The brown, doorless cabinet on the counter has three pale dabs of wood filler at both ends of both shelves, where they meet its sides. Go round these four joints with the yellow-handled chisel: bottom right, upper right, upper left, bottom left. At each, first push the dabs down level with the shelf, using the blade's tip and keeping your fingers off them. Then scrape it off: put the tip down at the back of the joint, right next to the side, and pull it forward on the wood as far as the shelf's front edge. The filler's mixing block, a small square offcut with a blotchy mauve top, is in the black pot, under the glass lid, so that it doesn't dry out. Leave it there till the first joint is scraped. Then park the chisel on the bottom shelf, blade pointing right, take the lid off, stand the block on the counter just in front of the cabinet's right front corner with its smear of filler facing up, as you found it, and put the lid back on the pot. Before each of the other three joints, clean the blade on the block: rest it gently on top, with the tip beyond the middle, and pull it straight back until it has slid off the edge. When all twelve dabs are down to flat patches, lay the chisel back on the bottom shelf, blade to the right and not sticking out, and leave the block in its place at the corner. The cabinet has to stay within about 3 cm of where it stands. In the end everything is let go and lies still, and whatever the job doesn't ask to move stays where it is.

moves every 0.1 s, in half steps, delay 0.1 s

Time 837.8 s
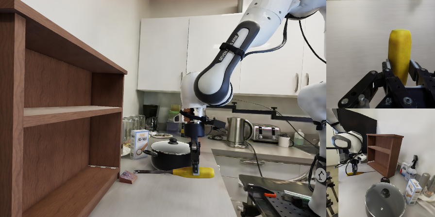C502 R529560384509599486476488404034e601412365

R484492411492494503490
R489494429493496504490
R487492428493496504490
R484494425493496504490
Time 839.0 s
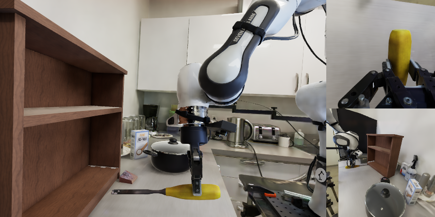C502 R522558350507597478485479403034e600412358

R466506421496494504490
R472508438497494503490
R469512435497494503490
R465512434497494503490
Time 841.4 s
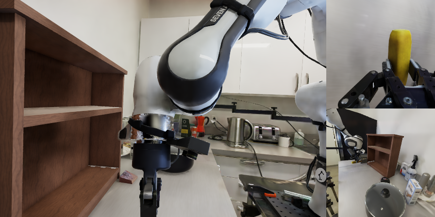C502 R494562316505596472499472404034e580424345

R500512494501490496490
R500512494501490496490
R500512494501490496490
R500500500500500500490
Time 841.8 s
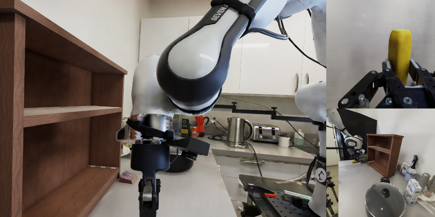C502 R493562315505596472500472404034e579424345

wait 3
R501510501500502503490
R501518501500504506490
R503526503500504506490
R508532503
R510528504500500500490
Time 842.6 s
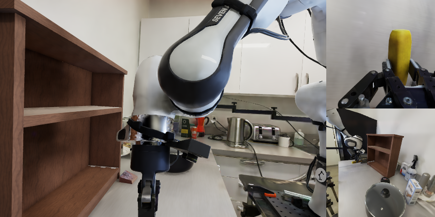C502 R493563315503596472499472404034e579424345

R510522504500494494490
R507520504499494496490
R504520504499494496490
R503522503499494496490
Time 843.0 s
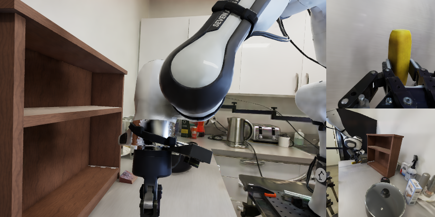C502 R494565315503596473498473404034e579425345

R503524503499494496490
R500524503499494496490
R499524501499496496490
R499524501499496496490
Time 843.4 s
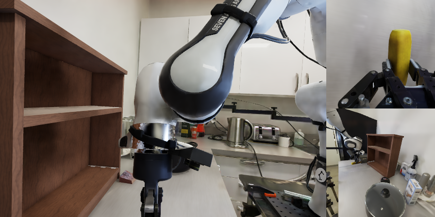C502 R494567315504596473498473404034e578425344

R499524501497496494490
R499526501497496494490
R497526500497496494490
R497526500497496494490
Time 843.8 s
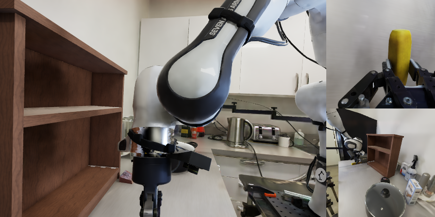C502 R494569315505596474498474404034e576427344

R499524499497496494490
R499524499497496494490
R500524500497496494490
R500500500500500500490
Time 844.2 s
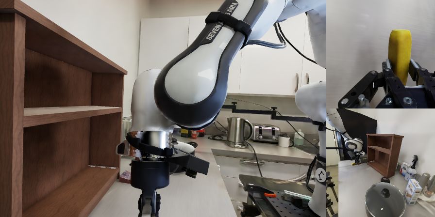C502 R494570315506596474498474403034e575427344

R500500500
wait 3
R493486501497498500490
R484474501
R465464504
R452460508497496497490
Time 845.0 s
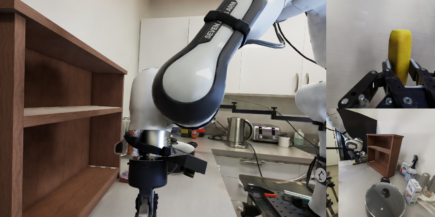C502 R492569314504596473498473404034e575428344

R449466511499492493490
R452476511500490489490
R460508508501496496490
R467538504501504501490
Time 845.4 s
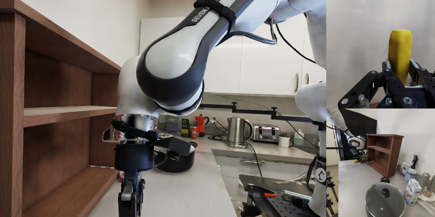C502 R484562315505596471499471404034e574428344

R486546503501502499490
R494540503503498494490
R494532500501498496490
R493524499
